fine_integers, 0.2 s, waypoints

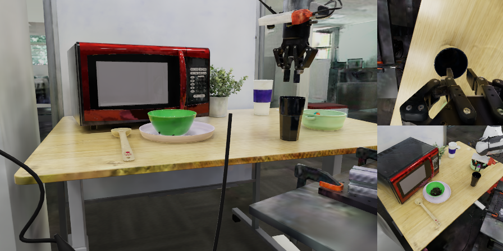R 384 -62 187, 3 2 -100, 100 3 3, 31. Camera -178 673 219, 82 -54 -20, -55 -84 0
38382,-6235,18679,21794,22567,519,3054

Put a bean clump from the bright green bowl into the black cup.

38588,-7351,21917,22071,22427,2,7122
